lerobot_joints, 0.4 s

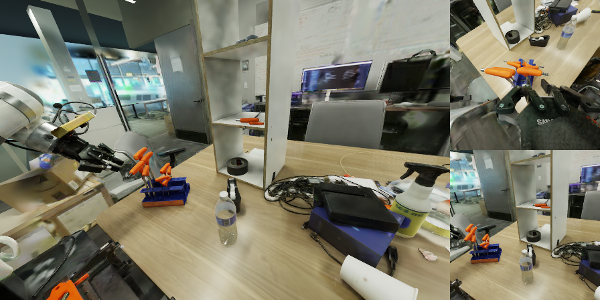R joints 30 12 31 -135 -62 119 -27, 355 332 243, 58 -39 -71, -68 -72 -16, 30. Camera 204 -281 487, 74 54 -41, 56 -83 -8
{"j1.pos": 29.7, "j2.pos": 12.0, "j3.pos": 31.4, "j4.pos": -135.5, "j5.pos": -61.8, "j6.pos": 119.1, "j7.pos": -26.5, "grip.pos": 38}

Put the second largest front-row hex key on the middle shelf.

{"j1.pos": 32.2, "j2.pos": 20.9, "j3.pos": 30.6, "j4.pos": -131.4, "j5.pos": -70.4, "j6.pos": 114.6, "j7.pos": -29.1, "grip.pos": 38}
